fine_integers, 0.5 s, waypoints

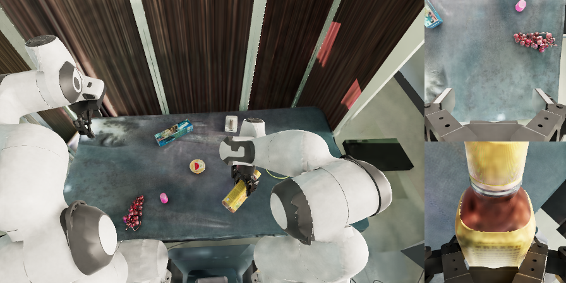R 319 -127 133, -42 7 -90, -71 -65 28, 54. L 417 412 443, 0 0 -100, -100 -2 0, 85. Camera -113 -12 1111, 57 1 -82, 2 -100 -1
31903,-12691,13316,26714,-12577,-6356,5426,41683,41189,44252,22416,-21938,27,8496

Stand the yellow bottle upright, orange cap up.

35750,-9142,14680,20401,-17440,-1080,1392,41661,41185,44274,22395,-21957,29,8497
